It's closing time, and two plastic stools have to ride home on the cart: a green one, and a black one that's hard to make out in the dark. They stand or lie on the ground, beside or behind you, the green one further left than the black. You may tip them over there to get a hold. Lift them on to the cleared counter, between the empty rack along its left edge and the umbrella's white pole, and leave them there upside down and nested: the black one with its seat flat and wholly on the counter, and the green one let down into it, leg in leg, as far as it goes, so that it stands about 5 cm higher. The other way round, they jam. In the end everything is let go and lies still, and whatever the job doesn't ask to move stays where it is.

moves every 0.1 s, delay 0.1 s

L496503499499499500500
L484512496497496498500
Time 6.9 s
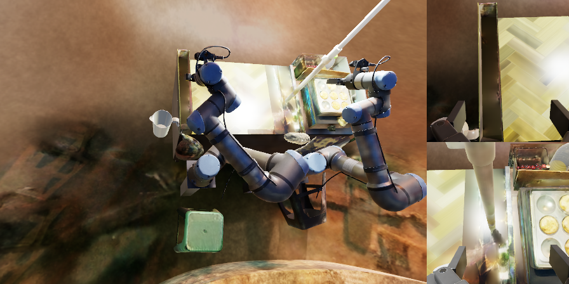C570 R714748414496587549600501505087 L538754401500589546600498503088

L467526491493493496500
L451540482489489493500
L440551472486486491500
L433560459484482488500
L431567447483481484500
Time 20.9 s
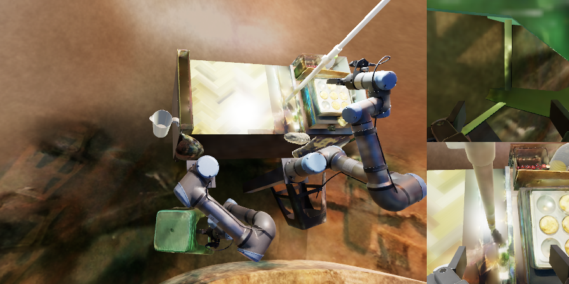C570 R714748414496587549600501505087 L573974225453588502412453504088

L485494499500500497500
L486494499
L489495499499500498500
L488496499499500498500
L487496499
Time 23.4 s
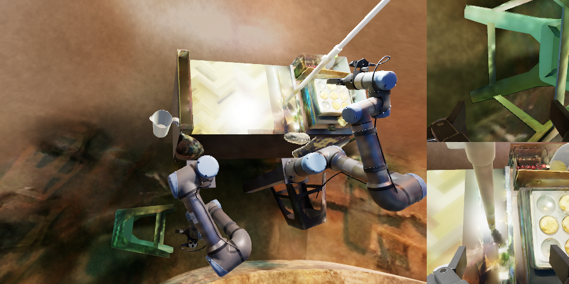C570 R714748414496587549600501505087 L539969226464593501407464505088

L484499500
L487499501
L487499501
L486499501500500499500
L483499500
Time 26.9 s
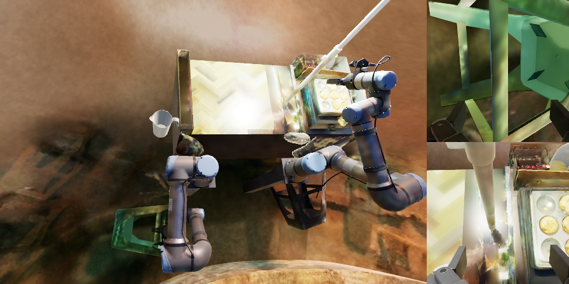C570 R714748414496587549600501505087 L503969228471596501404471505088

L497499497
L497499497
L498499497
L497499498
L497499497
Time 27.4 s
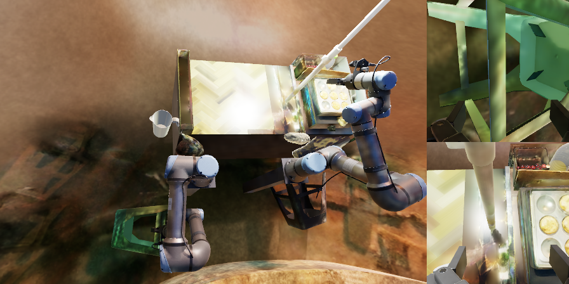C570 R714748414496587549600501505087 L501969228471596501404471505088

L497499498
L497499497
L498499498
L499499497
L500498498
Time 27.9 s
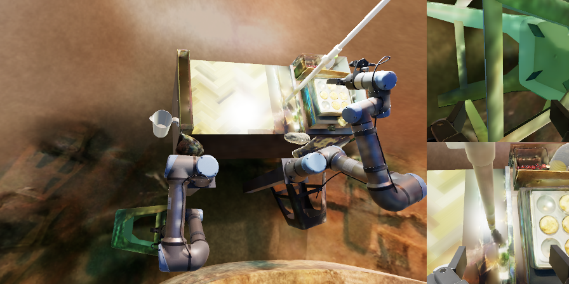C570 R714748414496587549600501505087 L500969228471596501404471505088

L500498498
L500498498
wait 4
R497502500500499500500
R487506500499496500500
R471513499498491500500
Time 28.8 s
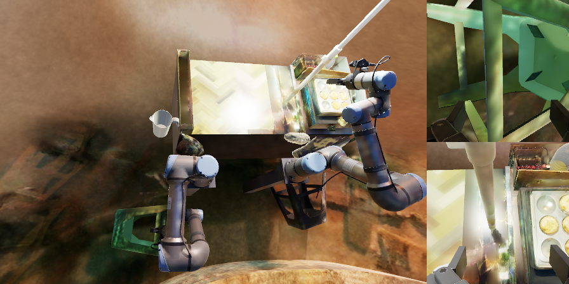C570 R714749414496587549600501506087 L500969228471596501404471505088

R455521497496486500500
R441528493494482500500
R430534487493479500500
R421539478493476500500
R417543468492473499500
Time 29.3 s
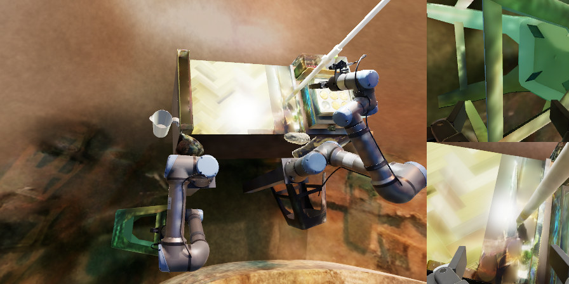C570 R690760411485591540595503530087 L500969228471596501404471505088

R415546456491470499500
R416548445491469498500
R422550434491468497500
R429550424491467495500
R440550417491467495500
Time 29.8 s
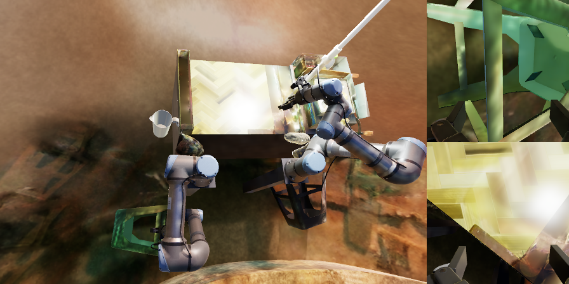C570 R652781389474595516571508570087 L500969228471596501404471505088

R451549411491467494500
R464548410492468494500
R476545410493468493500
R488542415494470493500
R498538420494472493500
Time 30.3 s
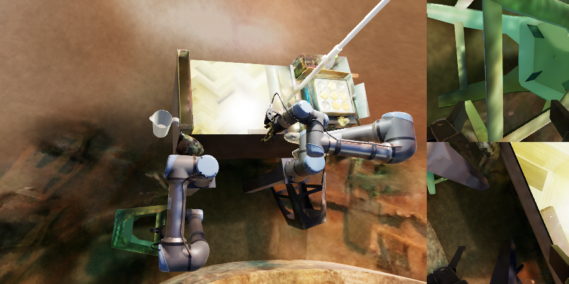C570 R633803349481598491528514595087 L500969228471596501404471505088

R506535429495475493500
R511531438496477494500
R513526449497481495500
R513520460498484496500
R511515471499489496500
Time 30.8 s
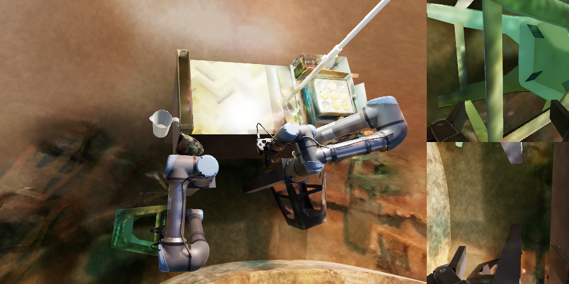C570 R635817320496598480494520598087 L500969228471596501404471505088

R508509483499493497500
R504505493499497499500
R502502498
R500501500
hold
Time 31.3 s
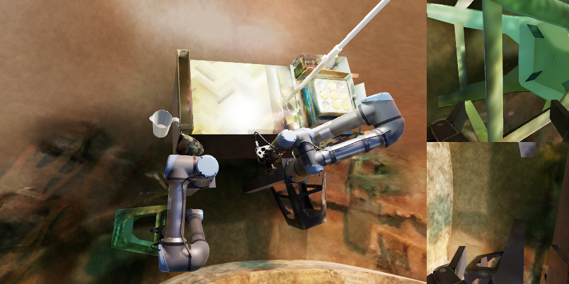C570 R637820314500598478486522597087 L500969228471596501404471505088

hold
R500501497501499499500
R499505489501496499500
R499512477501491497500
R499519465501485496500
R503527454502481494500
R508533446503477494500
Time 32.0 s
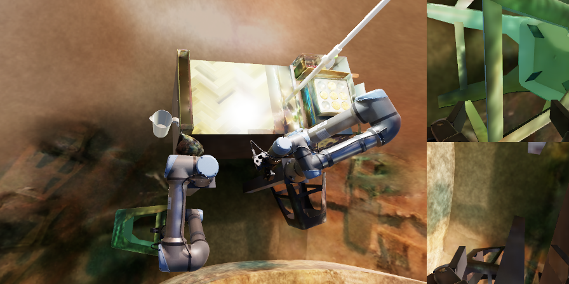C570 R637825305507598480474521594087 L500969228471596501404471505088

R516538439504474493500
R526543436505470492500
R536546435505468492500
R546550438506467492500
R555551444507466493500
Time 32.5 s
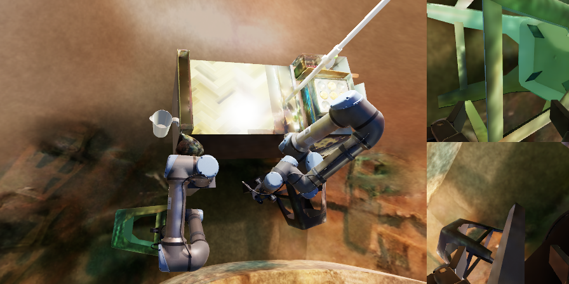C570 R646843276524597494438520576087 L500969228471596501404471505088

R563552453508465493500
R568552464509465494500
R570551476509466495500
R568548487509468496500
R564544497509470497500
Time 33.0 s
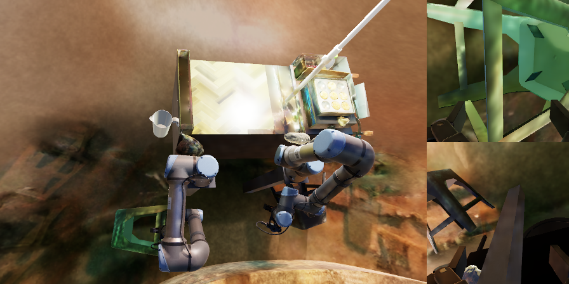C570 R675867257529593521409521536087 L500969228471596501404471505088

R558540505509472498500
R550535511508474499500
R541530514507478499500
R531524514505482499500
R522518512504487500500
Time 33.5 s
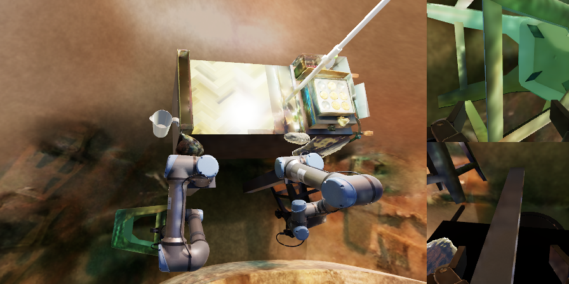C570 R698883259519588543402521499087 L500969228471596501404471505088

R513510508502492500500
R506504504501497500500
R501501502
hold
hold
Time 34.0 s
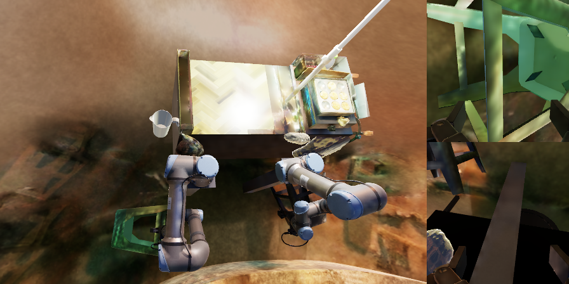C570 R703887262515587546403522490087 L500969228471596501404471505088

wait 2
R502502498500499500500
R508506492499495500500
R519512482497490500500
R530519473495484500500
R542526468494480500500
R555533467493476500500
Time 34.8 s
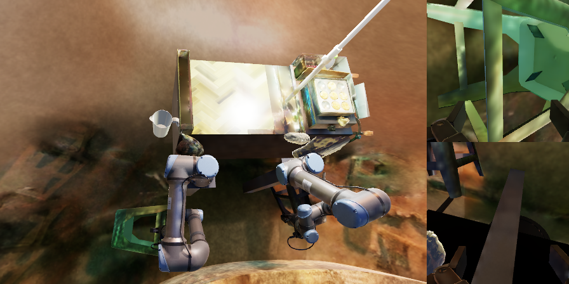C570 R711892255509589545405521476087 L500969228471596501404471505088

R568539469492473499500
R580544475491470498500
R590549485490467498500
R599553497489465497500
R603557511490464496500
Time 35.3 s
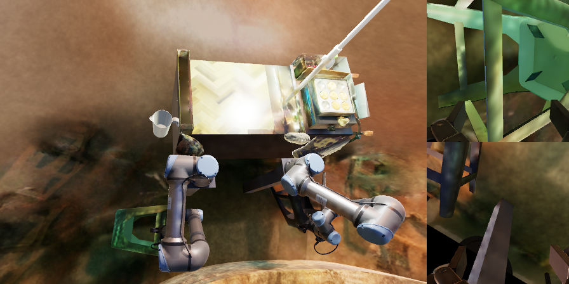C570 R745911243492594532427516434087 L500969228471596501404471505088

R604559526490464494500
R600560542491465494500
R592560555491466493500
R582559564493467493500
R570556570493468493500
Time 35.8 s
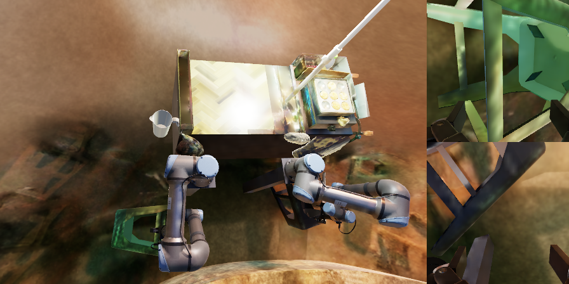C570 R790938259489599511475508404087 L500969228471596501404471505088

R557551572494471493500
R544546570495474493500
R533539564497478494500
R523532554498482495500
R515524541498487496500
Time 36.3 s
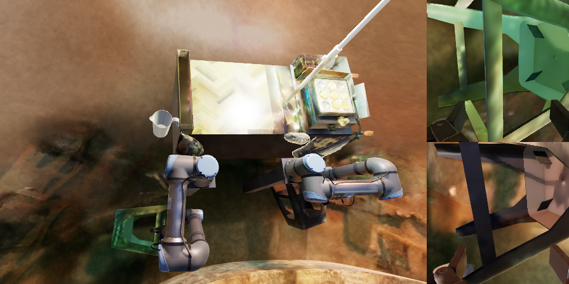C570 R813959289497600500517501402087 L500969228471596501404471505088

R508515525499492497500
R504506511499497499500
R502501502
hold
hold
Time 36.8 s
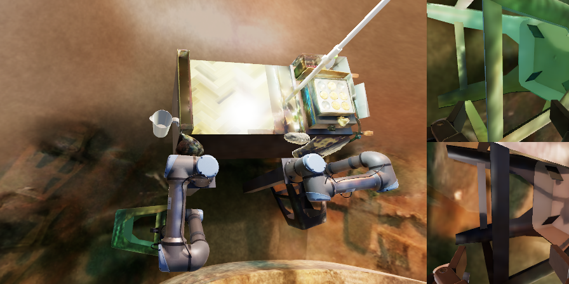C570 R816964298500600499527499404087 L500969228471596501404471505088

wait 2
R501506501 L500506500500500499500
R502512501 L501512500
R501517502 L501517501
R500517502 L502517502501499500500
R499515502 L502514502
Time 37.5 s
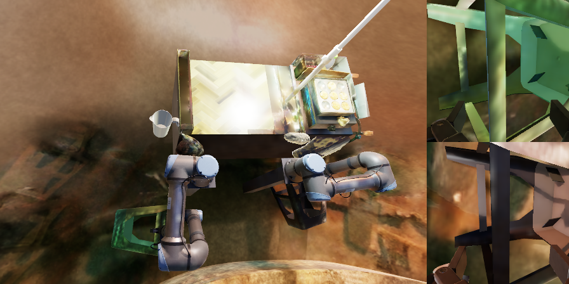C570 R817968298500600499526499404087 L500973227472596500404472505088

R499515501500499500491 L501514502501499500492
R500515500500499499491 L499515502501500499492
R499517501500499500492 L499517502501500499492
R500517501 L499516503
R499517501 L499516503
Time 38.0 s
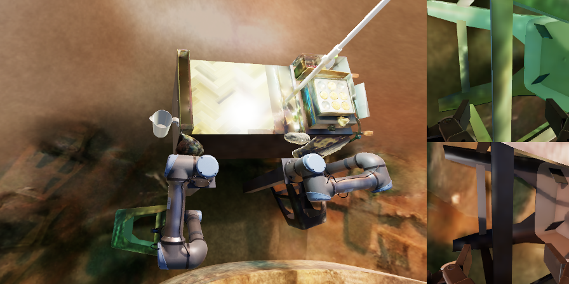C570 R817975298501600499527498404078 L500979227473596501404473504080

R499517501 L499516502
R498512501 L499512502
R499512501500500500491 L498511502500500500491
R499513500500500500491 L497512502500500500491
R499516500500500500492 L497514502500500500491
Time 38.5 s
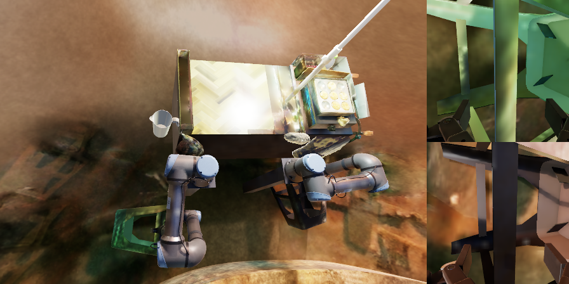C570 R818981299501600498527498404074 L500985227473596501404473504076

R499515500 L497513502
R498513500 L497512503
R498512500 L497511503
R498509500 L498509503
R499509500 L498508502
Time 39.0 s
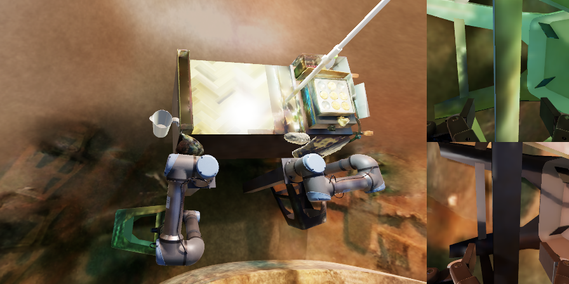C570 R818987299501600498527498404070 L499990228473596501404473504071

R499508500 L498508502
R498509500 L498508502
R498508500 L499507503
R498507500 L499506502
R499506500 L499506502
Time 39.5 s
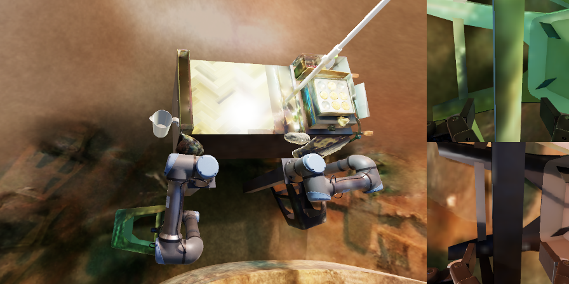C570 R818990299501600498527498404070 L498992228473596501404473504071

R498506500 L498506502
R498506500 L499506503
R498505500 L499505503
R499504500 L499504502
R499503500 L499503502
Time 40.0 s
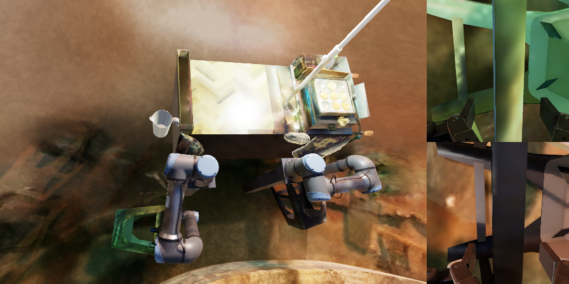C570 R818992299501600498527498404070 L497994228473596501404473504071

R498503500 L499503502
R498504500 L500504503
R498504500 L500504502
R499504500 L500504503
R498504500 L499503502
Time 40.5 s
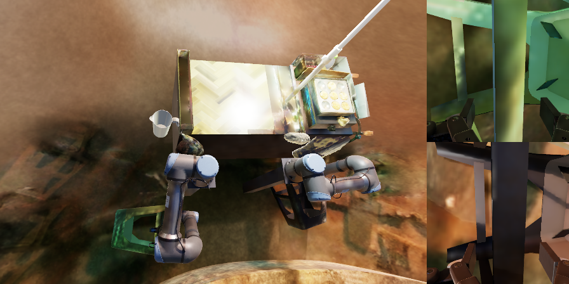C570 R818993299501600498527498404070 L497995228473596501404473504071

R498504500 L499504502
R498504500 L499504502
R499504500 L500504503
R499504500 L499504503
R498504500 L499504502
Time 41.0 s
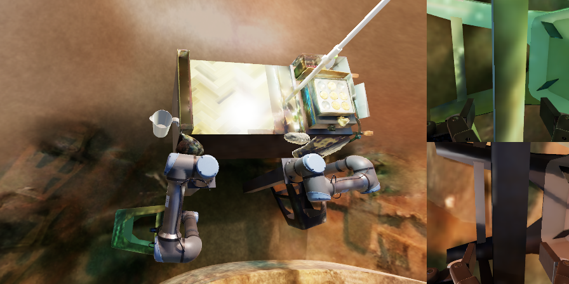C570 R818995299501600498527498404070 L497997228473596501404473504071

R498503499 L499503502
R498502500500500500460 L500502502501500500460
R499501500500500500460 L500501502501500500460
R498501500500500500460 L500501502501500500460
R498501500500500500460 L500500501500500500460
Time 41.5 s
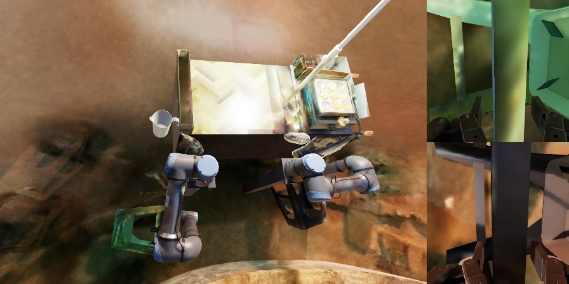C570 R818995299501600498527498404046 L496997228473596502404473504046

R498501500500500500461 L500500500500500500463
R499501500500500500468 L501501500500500500470
R499501500500500500468 L501501501500500500471
R499501500500500500468 L501501501500500500471
L501501501500500500471
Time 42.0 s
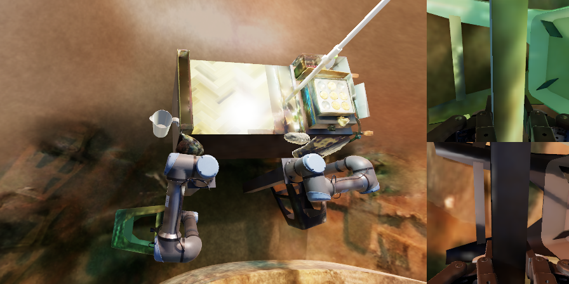C570 R818995299501600498527498404032 L496997228473596501404473504030

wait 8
R500497496502500501490
R501493491503500501490
R503489488504500502490
R503492492
R505492492503500501490
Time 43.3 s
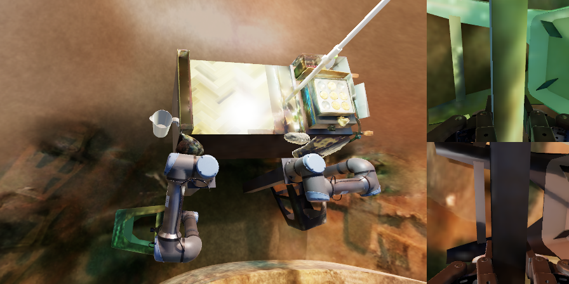C570 R818993296499600502527502404032 L496997228472596501404472504030

R505491491504500500490
R506489487505500501490
R505489488505500501490
R505491490503500501490
R505491490503500500490
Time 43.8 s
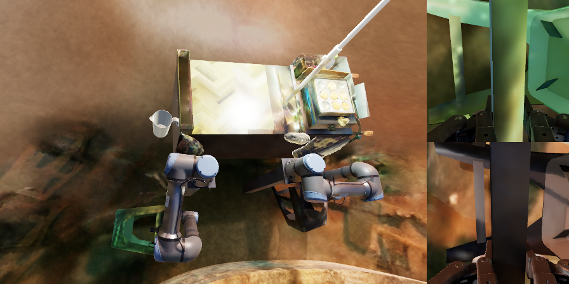C570 R819990291498600508527508404032 L496997228472596501404472504030

R506491489504500501490
R506490487505500501490
R507490487505500501490
R506491489504500500490
R507492488504500500490
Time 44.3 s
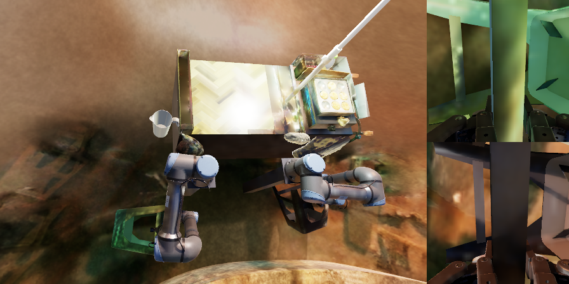C570 R820986286496599514527515405032 L496997228472596501404472504030

R507492488504500501490
R507491486504500501490
R507491486504500501490
R507492487504500500490
R508493487504500500490
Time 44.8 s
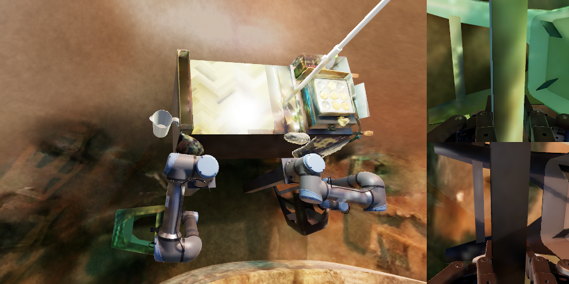C570 R822983280494598520527521406032 L496997228472596501404472504030

R508492487504500501490
R508492486505500501490
R507492485505500501490
R507493487504500500490
R506494487504500501490
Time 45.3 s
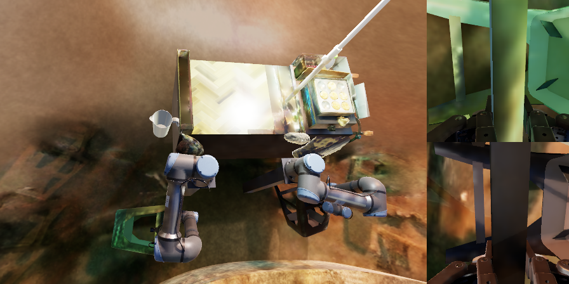C570 R824981274492596527526528408032 L496997228472596501404472504030

R507494487504500501490
R508493485504500501490
R507493485504500500490
R506494488503500500490
R507494488504500500490
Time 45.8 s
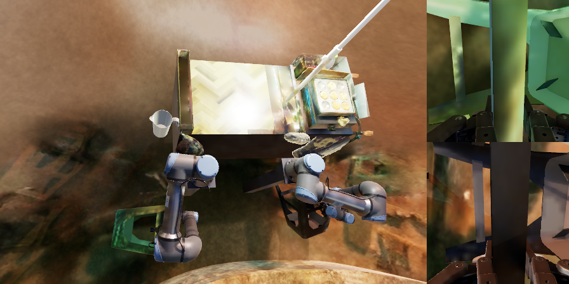C570 R825979268490594533525534410032 L496997228472596501404472504030

R508494487504500501490
R509494484505500500490
R508494485504500501490
R508494484504500500490
R506495484504500501490
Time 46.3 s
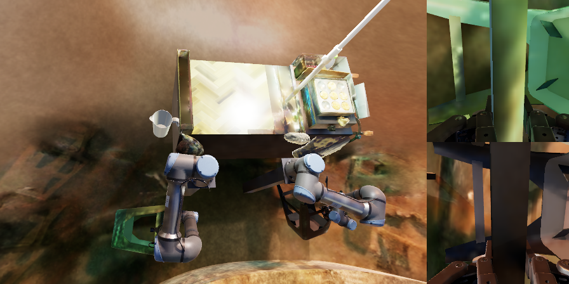C570 R827977262489591539525541412032 L496997228472596501404472504030

R507495484505500500490
R506496486504500501490
R505497486504500501490
R505497486504500501490
R505498485505500501490
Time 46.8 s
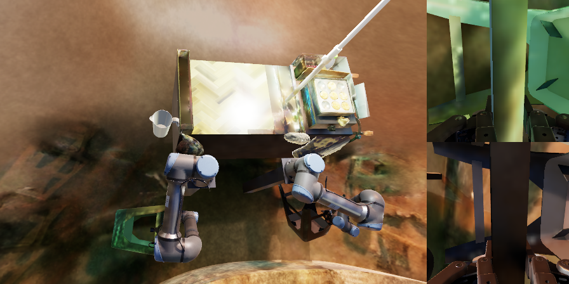C570 R829975255487588545524547415032 L496997228472596501404472504030

R505498488504500501490
R505497487504500501490
R505496487504500501490
R506495484504500501490
R505496488503500501490
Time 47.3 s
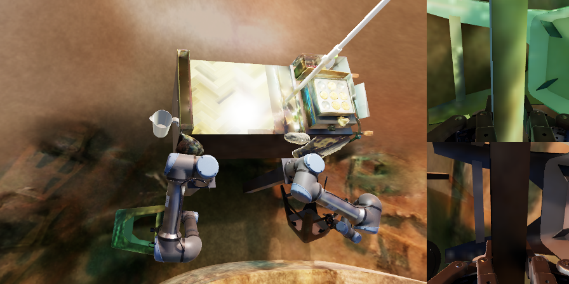C570 R831974249485585551523553418032 L496997228472596501404472504030

R504494488503500501490
R504493489504500500490
R505491486504500500490
R505492488504500500490
R504490489503500501490
